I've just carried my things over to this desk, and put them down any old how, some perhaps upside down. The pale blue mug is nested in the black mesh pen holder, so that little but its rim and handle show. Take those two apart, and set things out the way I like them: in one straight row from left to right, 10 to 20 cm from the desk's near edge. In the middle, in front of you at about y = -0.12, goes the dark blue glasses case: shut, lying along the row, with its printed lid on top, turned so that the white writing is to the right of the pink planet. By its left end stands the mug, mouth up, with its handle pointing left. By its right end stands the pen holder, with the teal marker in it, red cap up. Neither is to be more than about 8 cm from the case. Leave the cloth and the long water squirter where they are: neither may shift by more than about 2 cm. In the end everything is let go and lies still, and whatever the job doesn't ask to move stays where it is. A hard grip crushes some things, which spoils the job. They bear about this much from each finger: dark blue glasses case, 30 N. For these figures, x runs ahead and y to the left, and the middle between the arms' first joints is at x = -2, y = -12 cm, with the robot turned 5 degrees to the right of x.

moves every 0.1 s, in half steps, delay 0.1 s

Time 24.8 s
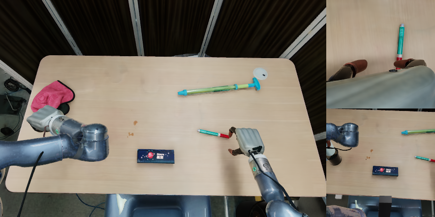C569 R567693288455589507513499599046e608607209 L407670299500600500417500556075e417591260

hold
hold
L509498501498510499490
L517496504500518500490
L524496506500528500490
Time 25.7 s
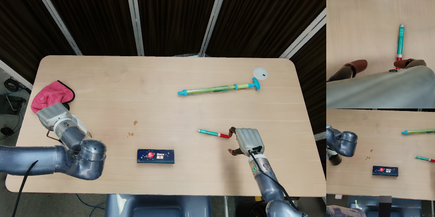C569 R567693288455589507513499599046e608607209 L414669301500600500434500575075e416588259

L533498505498536499490
L532500502498536499490
L532502499500536500490
L533506493500536500490
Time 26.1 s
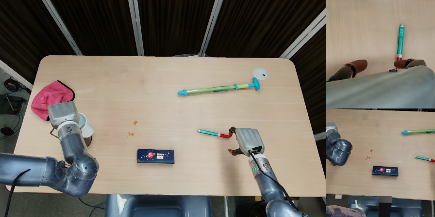C569 R567693288455589507513499599046e608607209 L422668302500600500460500592075e413585258

L534508491500536500490
L535512487499536502490
L534514484499536502490
L533518478498536499490
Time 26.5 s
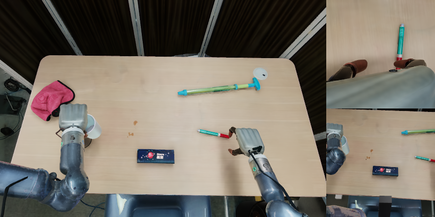C569 R567693288455589507513499599046e608607209 L430670301500600501486499599075e410584257

L532522476498536499490
L533526471497536501490
L535528468497536501490
L536534463497536501490
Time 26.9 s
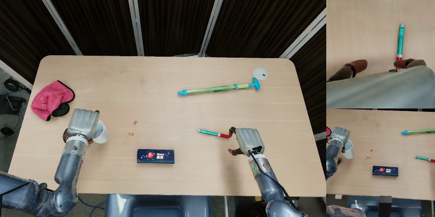C569 R567693288455589507513499599046e608607209 L437674296500600501512499599075e407586255

L535536461498536499490
L536538456498536499490
L534538455499536502490
L536540456499536502490
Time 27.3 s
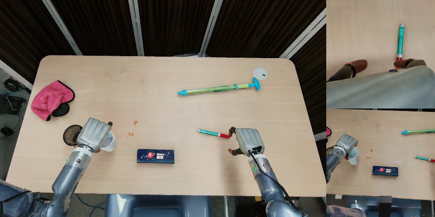C569 R567693288455589507513499599046e608607209 L445680289500600501538499592075e404590254

L534540458497536501490
L520524473498522499490
L514522478500516500490
L519526479500518500490
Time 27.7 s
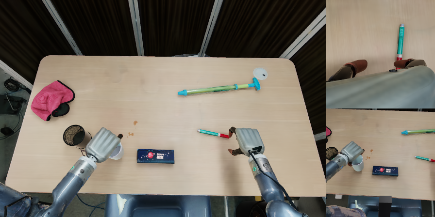C569 R567693288455589507513499599046e608607209 L451686283500600501557499582075e404594253

L521530475497520501490
L511518486497512501490
L503518492
L502520497
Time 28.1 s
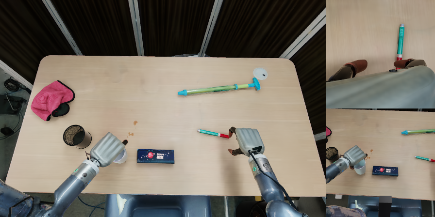C569 R567693288455589507513499599046e608607209 L453690279500600500565500576075e404596253

L502522494
L502518497
L502516497
L502516497
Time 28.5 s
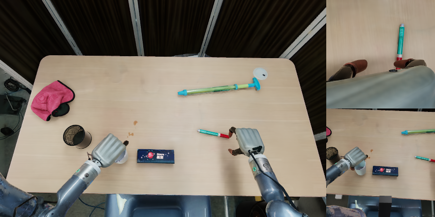C569 R567693288455589507513499599046e608607209 L454694279500600500565500576075e405600252

L500516496
L500516496
L500510496500502500524
L502504497500502500524
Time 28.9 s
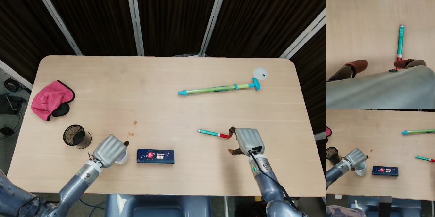C569 R567693288455589507513499599046e608607209 L453696279500600500565500576075e405602252

L501502498498500499512
hold
hold
hold
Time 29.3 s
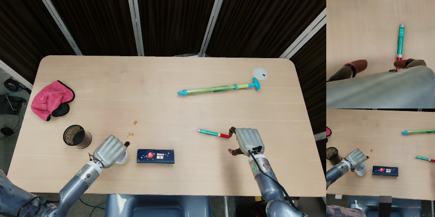C569 R567693288455589507513499599046e608607209 L454697279500600500565500576087e405601252

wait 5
L498470499
L498442499
L474444514502492501510
L449460524502482501510
L443470525502480501506
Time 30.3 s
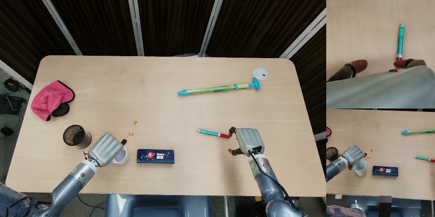C569 R567693288455589507513499599046e608607209 L451688280500600499563500578092e403594252

L440486526501480498500
L435498530501478498500
L431504529501478503500
L455502518502484501500
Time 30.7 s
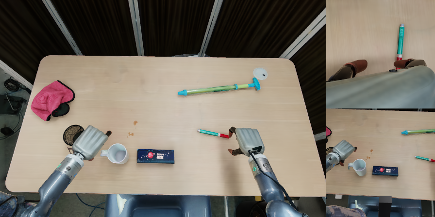C569 R567693288455589507513499599046e608607209 L438686285501600500550500587094e399590250

L455500518500484500500
L442502524500480500500
L430502531502478501500
L454502520500484500500
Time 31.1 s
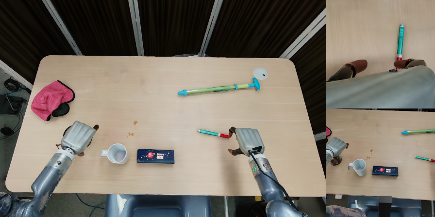C569 R567693288455589507513499599046e608607209 L428687289500600500540500592094e397588248

L455502518502484501500
L451502521500484500500
L449502520500484500500
L460500517502486501500
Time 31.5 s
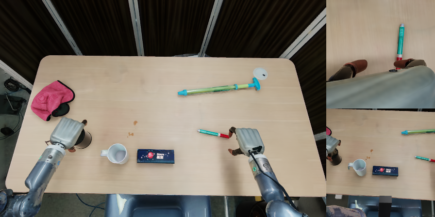C569 R567693288455589507513499599046e608607209 L418687293501600500528500596094e395587247

L471502512500490500500
L477502509500492500500
L479502510500494500500
L483502508500494500500
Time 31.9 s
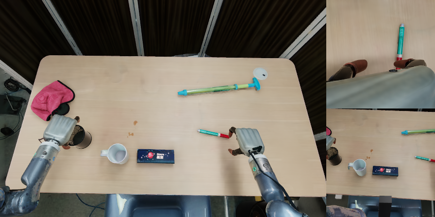C569 R567693288455589507513499599046e608607209 L411688297500600500520500598094e395587246

L485500505
L488500504500496500500
L487500506500494500500
L487500506
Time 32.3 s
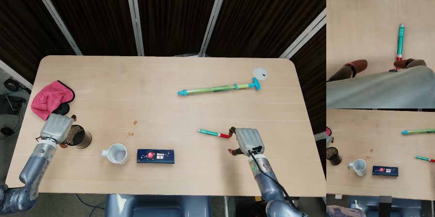C569 R567693288455589507513499599046e608607209 L408688298500600500516500599094e394586246

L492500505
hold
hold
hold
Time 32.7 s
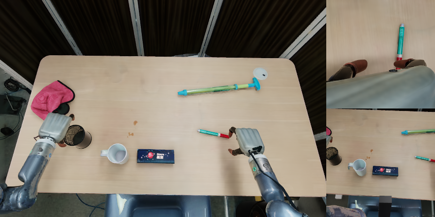C569 R567693288455589507513499599046e608607209 L406688298500600500515500599094e394587246

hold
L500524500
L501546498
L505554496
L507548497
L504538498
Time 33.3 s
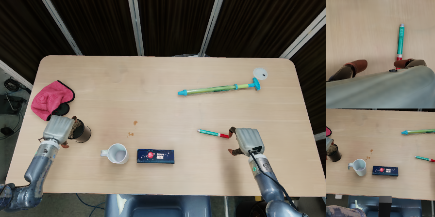C569 R567693288455589507513499599046e608607209 L406696299500600500515500599094e395593246

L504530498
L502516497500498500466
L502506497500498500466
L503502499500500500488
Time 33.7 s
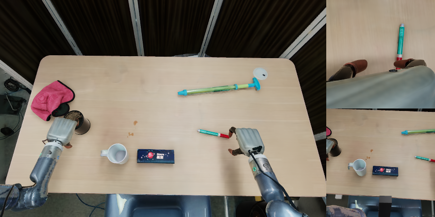C569 R567693288455589507513499599046e608607209 L406700298500600500514500599072e396598246

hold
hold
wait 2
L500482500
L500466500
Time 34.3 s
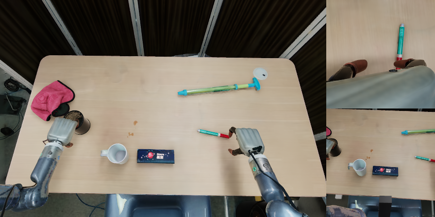C569 R567693288455589507513499599046e608607209 L406700298500600500514500599064e396598246

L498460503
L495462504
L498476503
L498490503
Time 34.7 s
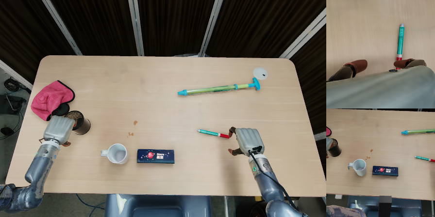C569 R567693288455589507513499599046e608607209 L407694298500600500515500599064e395592246

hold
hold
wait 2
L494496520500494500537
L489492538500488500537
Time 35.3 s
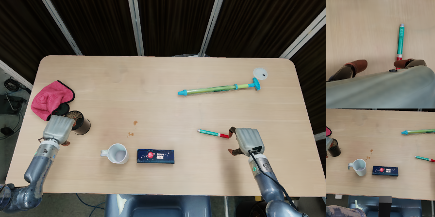C569 R567693288455589507513499599046e608607209 L406693299500600500514500599071e395591247

L491490547500486500517
L494492542500488500505
L496494536500490500500
L497498527500492500500
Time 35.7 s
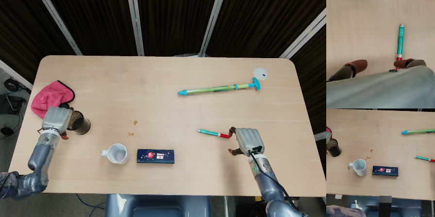C569 R567693288455589507513499599046e608607209 L404691307500600500504500600094e398589249

L499500521
L501502510500498500500
L499500509500496500500
L500500512
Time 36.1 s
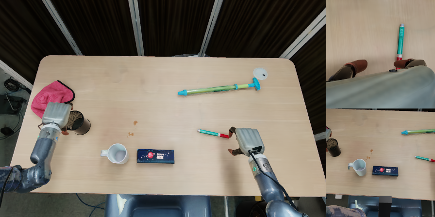C569 R567693288455589507513499599046e608607209 L403691311499600500500500600095e400589251

L500500514499496497500
L500500512
L500500512500496500500
L499500509
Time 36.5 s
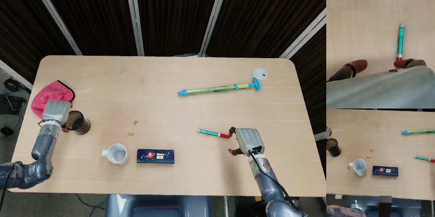C569 R567693288455589507513499599046e608607209 L403690313500600500498500600095e401589251

L502500504
hold
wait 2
L503522499
L504540500
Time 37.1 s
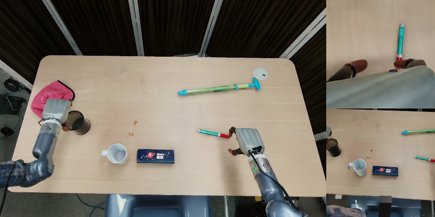C569 R567693288455589507513499599046e608607209 L403691315500600501497499600095e402590252

L505546496
L505540496
L502532497
L502526497
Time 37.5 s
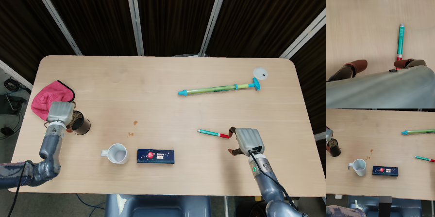C569 R567693288455589507513499599046e608607209 L403698315500600501497499600095e403596252

L500514496498500499466
L500508496498500499466
L497502498500500500486
L497502498500500500486
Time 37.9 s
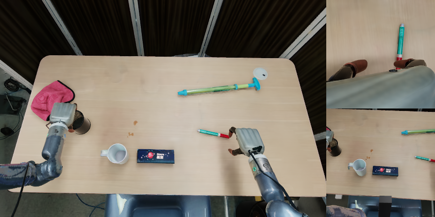C569 R567693288455589507513499599046e608607209 L404700315500600500497500600083e403599252

L499502497500500500486
L499486497
L498468499
L495458504
